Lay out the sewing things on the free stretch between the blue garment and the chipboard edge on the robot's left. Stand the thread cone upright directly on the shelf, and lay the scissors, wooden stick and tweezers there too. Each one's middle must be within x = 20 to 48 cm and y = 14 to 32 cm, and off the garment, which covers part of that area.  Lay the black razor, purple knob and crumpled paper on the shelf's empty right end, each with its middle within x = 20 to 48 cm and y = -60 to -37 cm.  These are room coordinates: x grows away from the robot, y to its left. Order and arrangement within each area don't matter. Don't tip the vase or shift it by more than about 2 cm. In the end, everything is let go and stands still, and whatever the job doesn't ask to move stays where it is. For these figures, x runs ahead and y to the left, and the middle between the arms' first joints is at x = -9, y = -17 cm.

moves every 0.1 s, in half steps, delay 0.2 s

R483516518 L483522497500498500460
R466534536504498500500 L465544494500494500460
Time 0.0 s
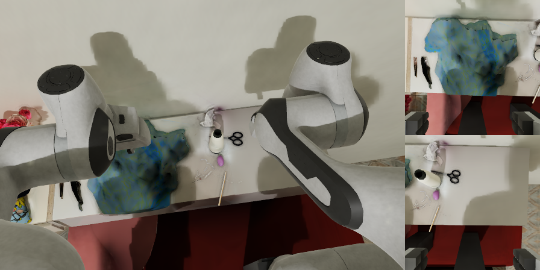C564 R553668327501600497599499513079e567580215 L446665315499600501599501516078e464581200

R466534536 L465546494500494500470
R454548545 L453562489498494499492
R447556553501500503500 L447572488497494501508
R438560564 L440582489497492501500
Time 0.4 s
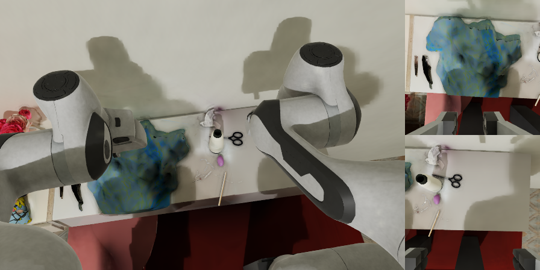C564 R551670330502600500599498515079e567579219 L443668314500600501598500519027e464580201

R449552554501502503500 L449570492
R447554557501502503500 L448572491497494501500
R443556560 L445574492497496501500
R437560566502502504500 L440582489499494502500
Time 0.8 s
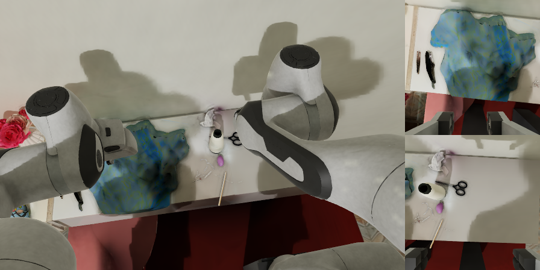C564 R544677337502600502599498516079e565576230 L436677313500600501597500523031e463579205

R447552553 L450570490
R445556556501502503500 L449574489497496501500
R444558558502502504500 L446576490497494501500
R437562566 L438584488497494501500
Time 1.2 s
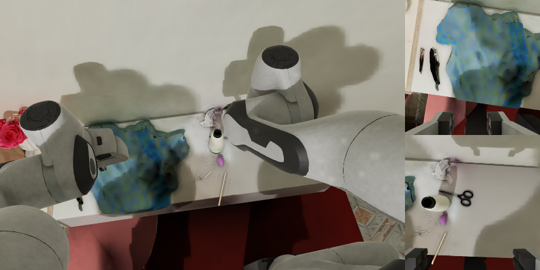C564 R537684345501600504599498517079e562574244 L428687311500600502596500527031e462576213

R449554554501500503500 L449572489
R448558555501500503500 L447574488496496500500
R446560559503500502500 L446578490496494500500
R442564566 L440584489497494501500
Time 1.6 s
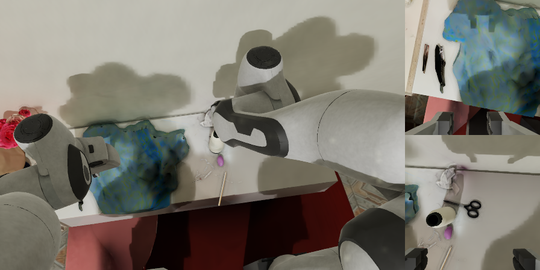C564 R530691352499600506598499518079e559575256 L421696310500600502595500531031e458575223

R451556555 L449572489
R449558558503500499500 L447576488496496500500
R447560562504500500500 L443578491496494500500
R441566568506500501500 L436582491497492501500
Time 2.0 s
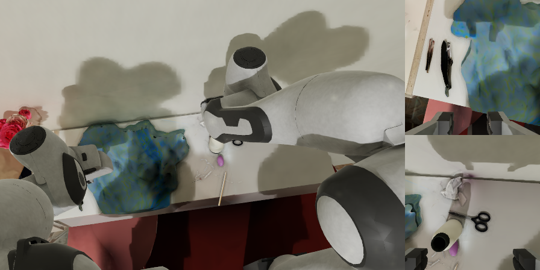C564 R523698359498600508598500518079e556577267 L415705308500600501594500535031e454574233

R451556555 L446570494497494501500
R450562556504500500500 L450568495496496500500
R451562557 L455562498497496498500
R451562557504498500500 L457556499
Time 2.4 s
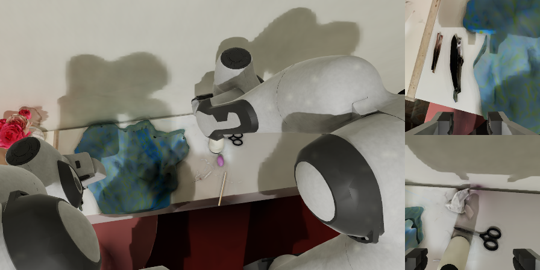C564 R517703366498599510598500519079e553581277 L408712306500600501592500538031e450575242

R456558553504500500500 L460550498497496501500
R467548541 L469540498
R479546532 L478530499
R487544523 L487520499
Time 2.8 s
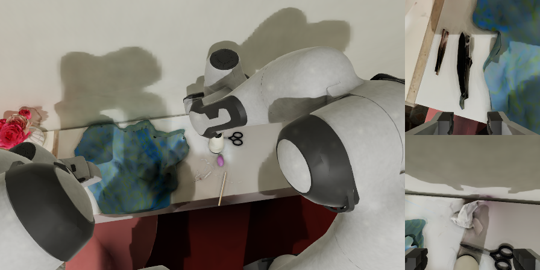C564 R510711373497599512598501520079e550586286 L403719306500600500591500541031e446577251

R492542518 L489516499
R493540517 L491512500
R492536514 L491512500
R492534514 L492512498
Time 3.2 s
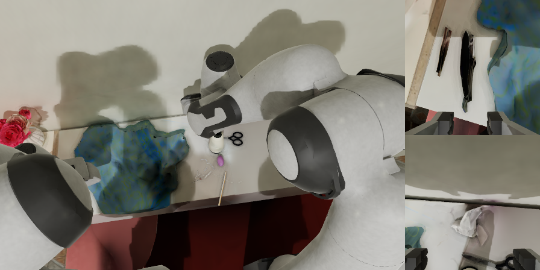C564 R509715375497599512598501520079e548589291 L403720306500600500591500541031e445578254

R493532512504500498500 L494510499
R493532512 L496506500
R494528510
R494522510
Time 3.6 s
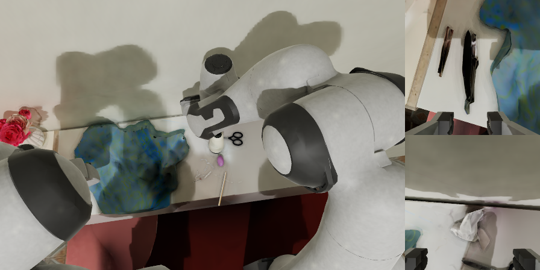C564 R508718375497599512598501520079e547590293 L402721306500600500591500541031e444578255

R497516510
R498514508 L503498499
R498512508 L503498499
R499512506 L503498499
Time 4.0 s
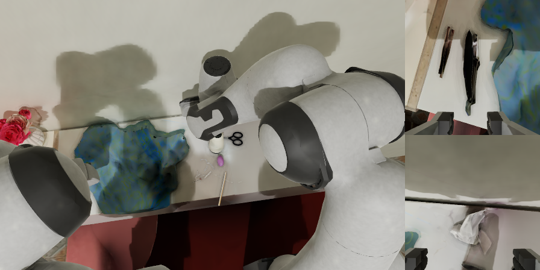C564 R508719376497599512598500520079e546591294 L401722306500600499591501541031e444579256

R497512505 L503498499
R498510503 L503498499
R499506502
hold
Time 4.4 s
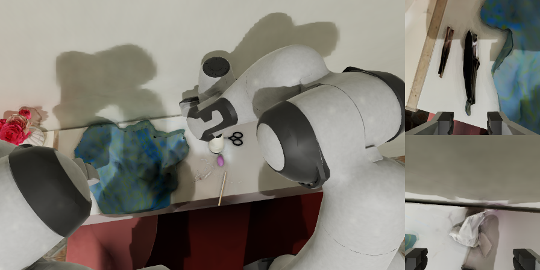C564 R508721377498599513598500520079e546592295 L401722306500600500591501541031e444579256

hold
R502496501
hold
hold
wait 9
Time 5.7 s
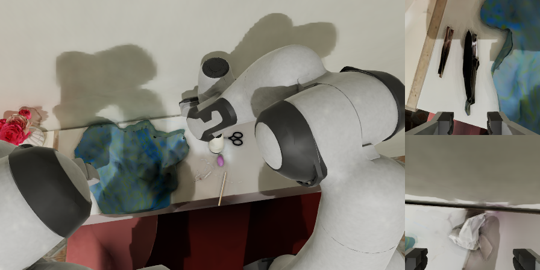C564 R507721377498599514598499520079e545593295 L401722306500600500591500541031e444579256

hold
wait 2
R500516500500498500500 L497518505500502500500
R499536502500494500500 L493538508500504500500
R498554503500492500500 L491556508500506500500
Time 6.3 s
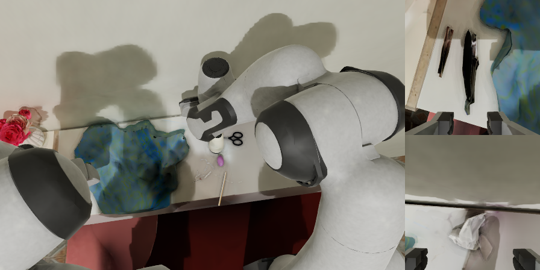C564 R507721377498599514598499520079e545593296 L402721306500600500591500541031e444579256

R499566506499492502500 L489572507497506501500
R498560508501494503500 L489566507496506500500
R498556512502494501500 L486562513
R496550516 L485556514
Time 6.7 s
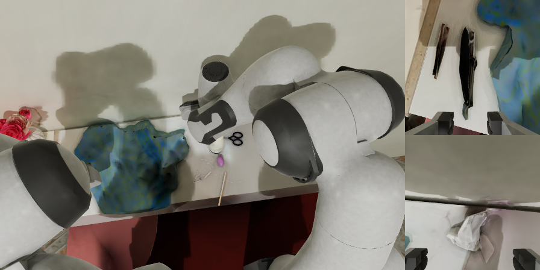C564 R508727376498599513598500521079e545595298 L402727306501600501592499539031e442581260

R496546516 L484552516
R494536515 L486542513
R492534514 L486540513
R490532513 L489538512
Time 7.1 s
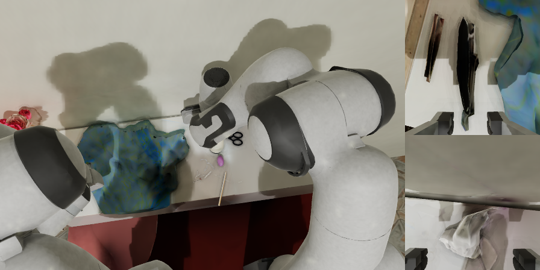C564 R508732376498599513598500522079e544598301 L402732306501600500593499538031e439584266

R490530513 L489534512
R491530511 L490534510
R493530512 L490532510
R493528512 L490530510
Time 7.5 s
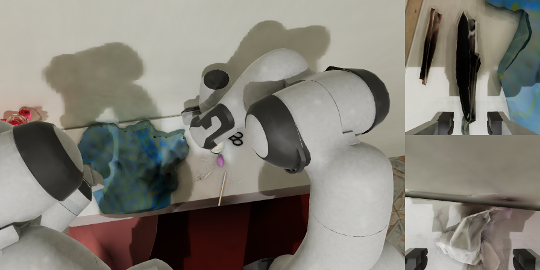C564 R508734376497599513598500522079e543599302 L401734306501600500593499538031e437585268

R493526512 L491528511
R491524511 L491528511
R491524511 L491526511
R492520509 L491524511
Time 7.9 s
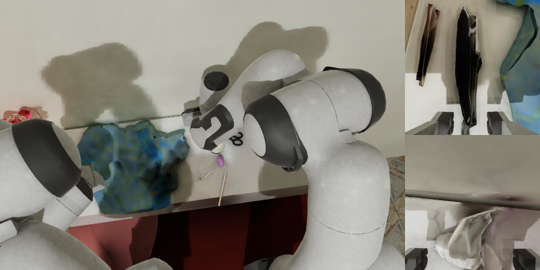C564 R508735376497599513597500522079e543601303 L401736306501600500593499538031e436587270

R492518509 L491522508
R494516510 L491520508
R494516510 L491518508
R494516510 L492518509
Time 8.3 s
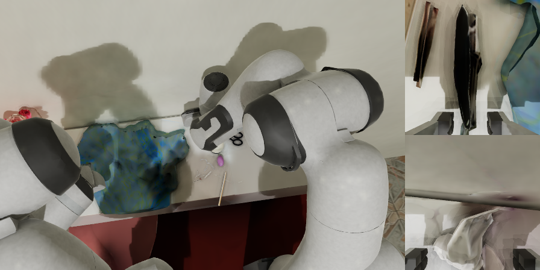C564 R508736376497599513597500522079e542601304 L401737307501600500593499538031e435588271

R493516508 L494514506
R494512506 L497508505
R497506505
hold
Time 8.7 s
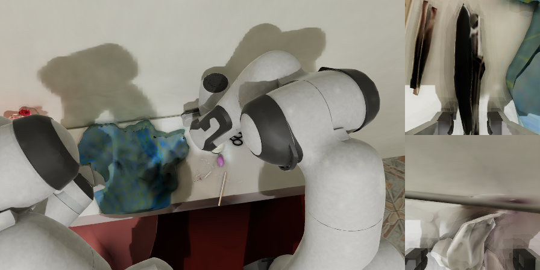C564 R507738377497599514597500523079e542602305 L400739308501600500593500537031e434589273

L500496500
R503496499 L500496500
R502496497 L500496500
R502498497 L500496500
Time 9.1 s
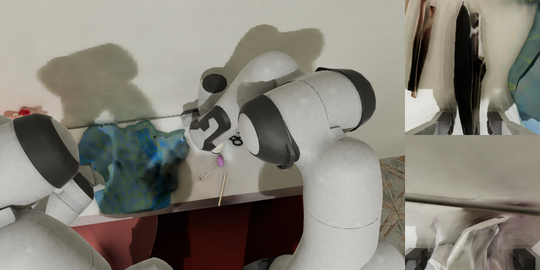C564 R507739378497599514597499523079e541603305 L400739308501600499593500537031e433590273

R502498497 L500496500
R502498497 L500496500
R502498497 L500496500
R502498497 L501496498
R502498497 L502496497
R502498497 L502496497
R502498497 L502496497
R502498497 L502496497
R502498497 L502496497
R502498497 L502496497
R502496497 L502498497
R501496498 L502498497
R501496498 L502498497
R501496498
R501496498
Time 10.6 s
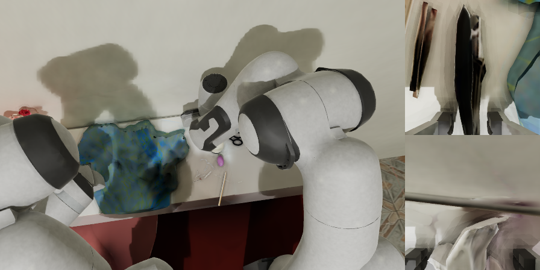C564 R507739378497599514597499524079e541603305 L400739308500600500593500537031e434589273

hold
hold
hold
hold
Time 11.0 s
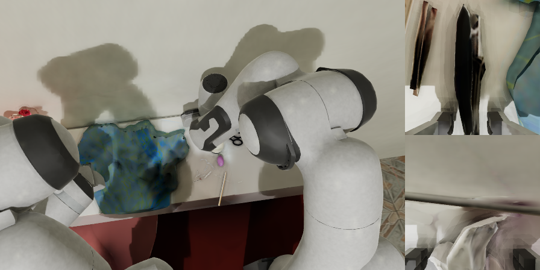C564 R507738378497599514597499524079e541603305 L400739308500600500593500537031e434589273

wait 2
R498502499499500502495 L500502500500500500495
R498500499499500502495 L500502500500500500495
R498500499499500502493 L500502500500500500493
R497500501500500500493 L500502500500500500493
R497500501500500500495 L500502500500500500495
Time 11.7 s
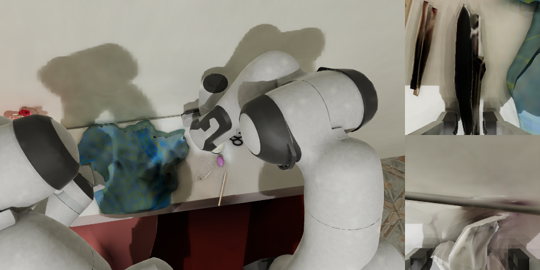C564 R508738378497599514597500524070e542603305 L400739308500600500593500537024e434589273

R497500501500500500493 L500502500500500500493
R497500501500500500493 L500502500500500500495
R497500501500500500493 L500502500500500500495
R497500501500500500495 L500502500500500500507
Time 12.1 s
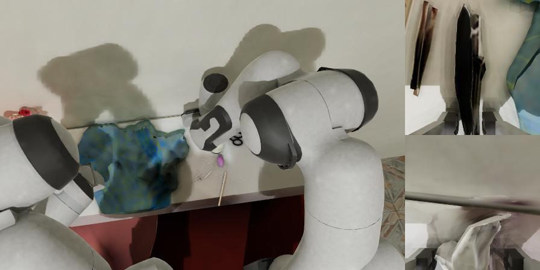C564 R507738378497599514597500524061e542603305 L400739308500600500593500537022e434589273

R499500502500500500495
R499480502500500500507 L500482500
R499460502 L500462500
R500442500 L502442501
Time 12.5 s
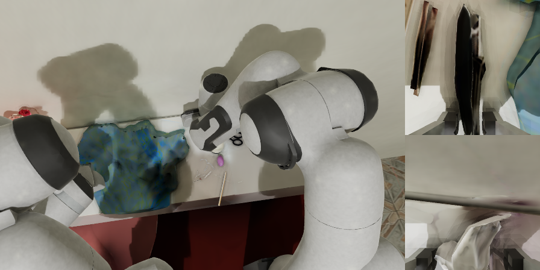C564 R507738378497599514597500524061e542602305 L400739307500600500593500538022e434589272

R502430497 L503426502
R504446493 L508436502
R508466491 L512454502
R507486488 L514474499
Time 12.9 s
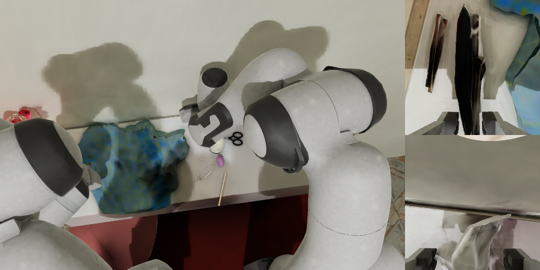C564 R506730379497599515597500524061e543599302 L398732308500600500593500537022e437586268

R507500488 L513488498
R505504491 L510494499
R504502493 L509496500
R502500497 L507494504
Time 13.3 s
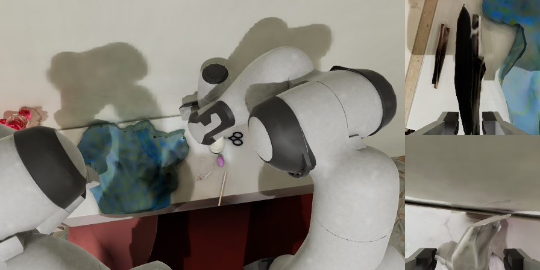C564 R507728378497599515597499524061e544597300 L399730307500600500593499537022e440583265

L505494503
L502496501
hold
hold
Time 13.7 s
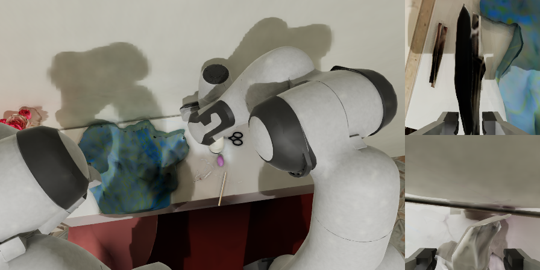C564 R507728378497599514597500524061e544597300 L400729308500600500593500537022e440583265

hold
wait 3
R505472498
R508442498
R509440496
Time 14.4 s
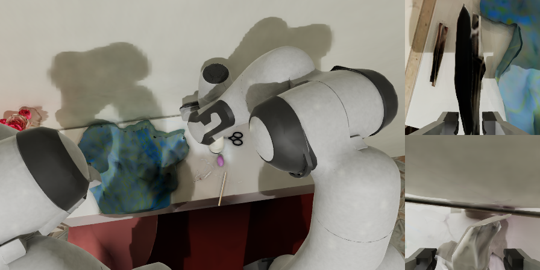C564 R507728378497599514597500524061e545596299 L400729308500600500593500538022e440583264

R534438489
R556444479500502500500
R576450472
R590468466500504500500
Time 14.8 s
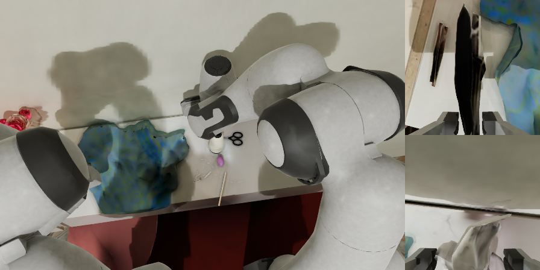C564 R509720378497599514597500524061e547592295 L400729308500600500593500538022e440583264

R594482464
R595494462500504500500
R568500470
R566502478503504502500
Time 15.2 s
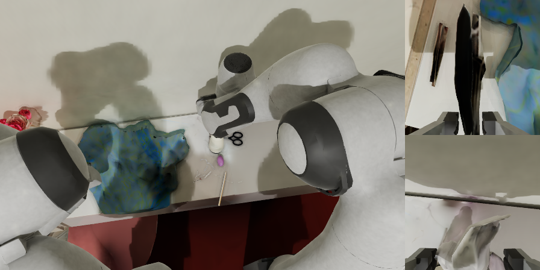C564 R522715374498599512598500522061e552587290 L400729308500600500593500538022e440583264

R570502482505504503500
R581502484505504503500
R568502490506502501500
R571502497506502501500
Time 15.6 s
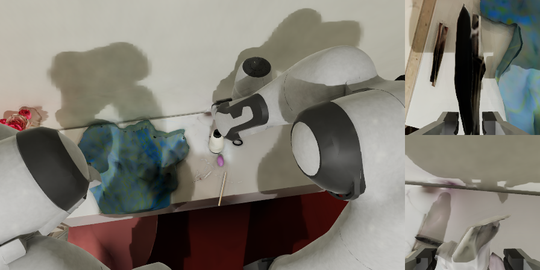C564 R536716370498599511598500520061e557585287 L400729307500600500593500538022e440583264

R572502502506504501500
R584502506506504501500
R568502509506504501500
R572502515506502501500
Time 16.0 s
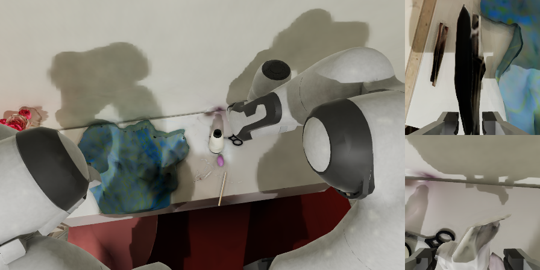C564 R546717369498599511598500518061e560584286 L400729307500600500593500538022e440583264

R573504521506502501500
R581504528506504501500
R565506528506504501500
R567512536504504500500
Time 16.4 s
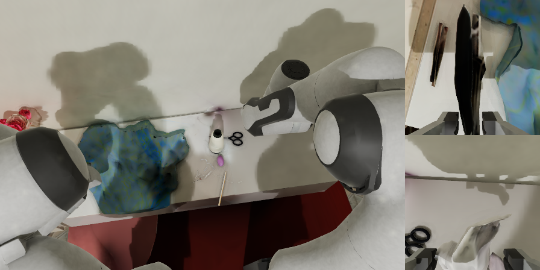C564 R559717370498599511599500516061e564584286 L400729307500600500593500538022e440583264

R568520546504502500500
R578528553504504500500
R564530550
R558554547
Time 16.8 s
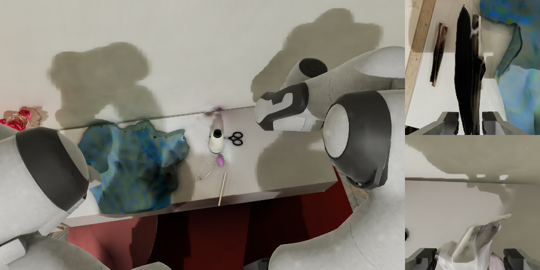C564 R568717371498599512599500515061e567585286 L400729307500600500593500537022e440583264

R550574545
R550590545
R541580542
R529578537
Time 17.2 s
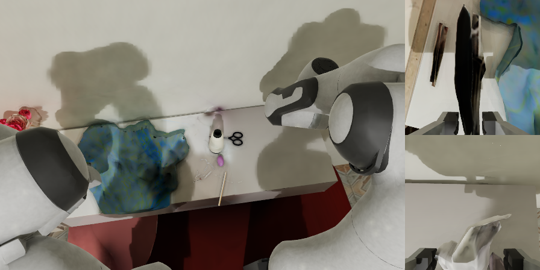C564 R578722375498599512599501514061e571588292 L400729307500600500593500537022e440583264

R520574534
R510564531 L525490512
R509556528 L551480524500504500500
R508542527505502498500 L551480524
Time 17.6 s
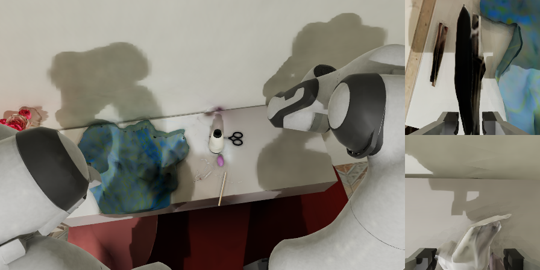C564 R581731376497599511599501513061e574594298 L400729308500600500593500537022e441583264

R510532527506502497500 L568470530
R508526526506500497500 L578462528500502500500
R509524524 L590454528
R508524523 L574458519
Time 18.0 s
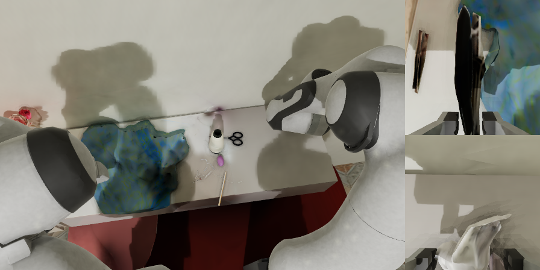C564 R581734377497599512599502513061e575596301 L407728312500600499594500534022e443582265

R508524523 L576456516503500499500
R508524523 L580456513503500499500
R508522523 L590456516501502498500
R508522523 L576462511
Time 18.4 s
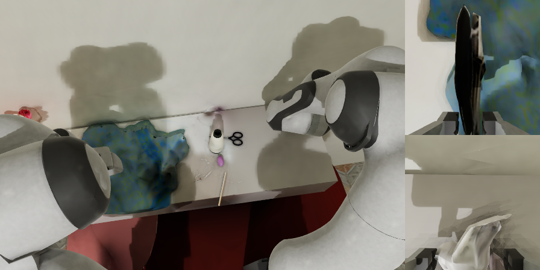C564 R581735377497599512599501513061e575597302 L417724318500600500595501531022e448580262

R507520520504500498518 L581462511
R507520520504500498518 L584462511500500500500
R506518517504500498513 L593460514500502500500
R504514514 L578464508
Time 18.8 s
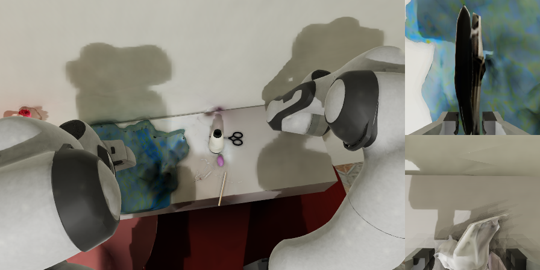C564 R581736378497599513599501513080e575598303 L429720322500600500596500528022e452578258

R500508509 L581464507
R498502503 L584464506501500498500
L593464507501502498500
R499494497 L576468504
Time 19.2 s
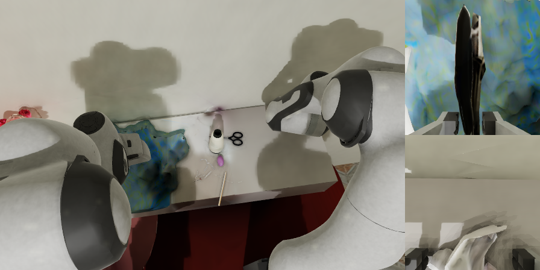C564 R582739380498599514599500513077e575600305 L440717325500600500597500526022e455577255

R502474497 L580468504
R503454495 L583468504
R504434493 L593466507500498500500
R501438489 L578470505
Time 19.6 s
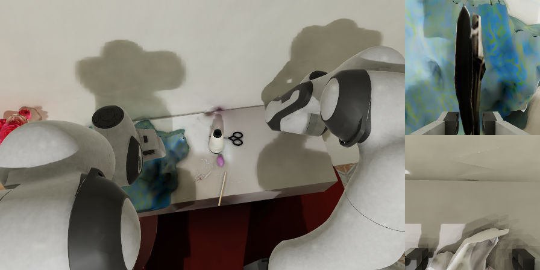C564 R582738380498599515599500513077e575599304 L451714327500600500597500523022e457576252

R508422474 L580470504
R513412461493500501500 L583470504
R519400451493500501500 L592468504500496500500
R517414450495500502500 L575472501
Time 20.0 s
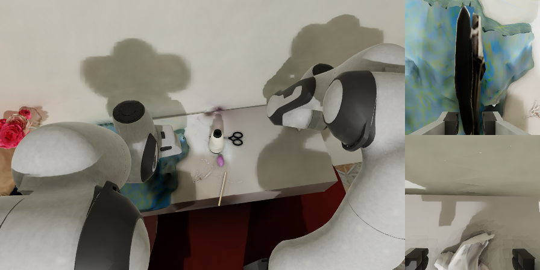C564 R583731382499599516599499513077e574596301 L461711329500600500598500521022e460576250

R525416440493500501500 L578472501500498500500
R529420429492500502500 L581472500
R536420421489500503500 L592472500
R526434430491500504500 L577474498
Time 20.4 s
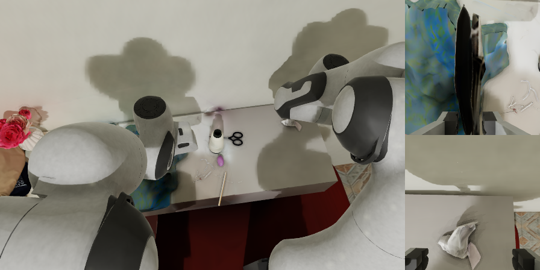C564 R587719379500599515599498513077e574589291 L474709330500600500598500520022e462576249

R529434425492500502500 L580476497498496499500
R531436421492500502500 L583476496
R538436413491500504500 L592476497498498499500
R531446426492500502500 L578480496
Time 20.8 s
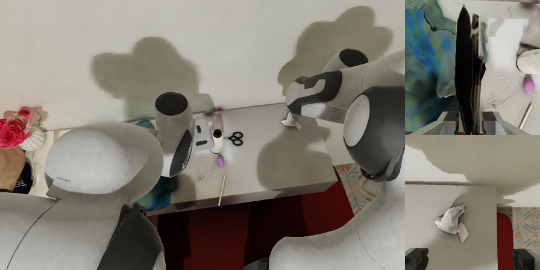C564 R593710373500599512599498513077e573583283 L486706331500600501598500519022e464576249

R535444423494502503500 L582482498
R535442419492502502500 L584484497
R540438413491500504500 L594484501497496498500
R532448424494500503500 L579488499
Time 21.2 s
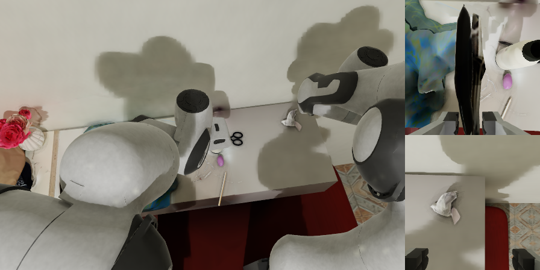C564 R600703366501600509599498513077e573580275 L497704331500600501598500517022e466576249

R533444422494500503500 L582490501
R532444419494500503500 L585490500496496500500
R537440415492500502500 L596488502
R528450426494500503500 L580490502
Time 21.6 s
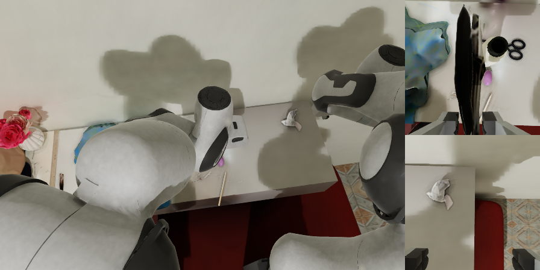C564 R606697359501600507599498513077e571577267 L508702331500600501599500516022e468576250

R530448423494500503500 L581490503497498501500
R532448419492500502500 L583490504
R540442414492500502500 L592488504
R531452426493500501500 L577490502
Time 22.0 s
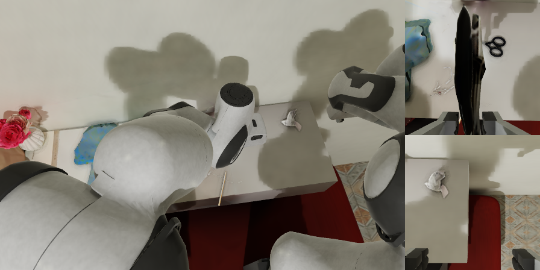C564 R614689351500600505599499512077e569575259 L521700332501600500599499515022e471577253

R526456430494498499500 L581490503498498503500
R520460433494498499500 L583490504
R521462431493498501500 L594488505499500502500
R516470440493498501500 L578490505
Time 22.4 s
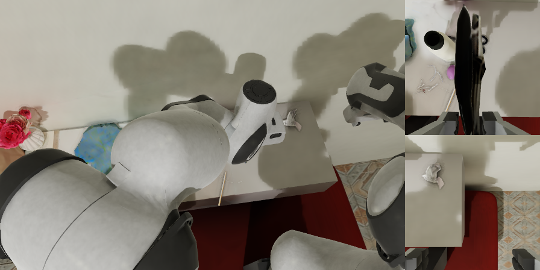C564 R620683345500600503599499512077e568574253 L533698332501600500599499514022e473579256

R507480451493498501500 L580498504
R497490461 L585506505
R492496470 L595510503498498503500
R491498472 L579508503
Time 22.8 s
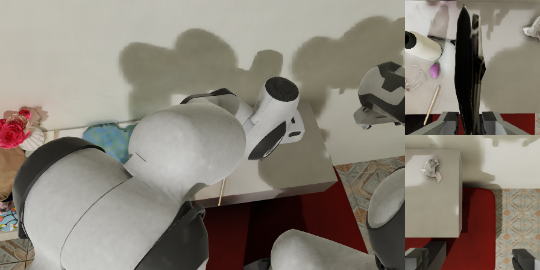C564 R623679341500600502599500512077e567574250 L543697333502600501599498513022e476580259

R491498472 L571530504
R492496474 L564552504
R494494483 L564570504
R496494491 L551558504501498503500
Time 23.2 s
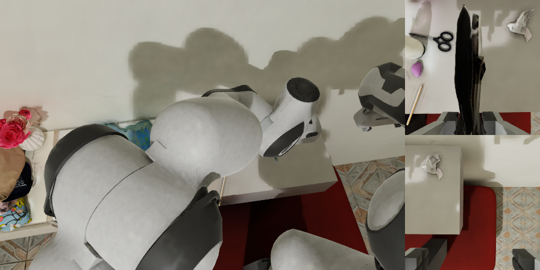C564 R622679338500600500599500513077e566574248 L554700333501600500599499512022e481584266

R498498496 L540568507
L526576508
L518588508
R502502504 L515572506
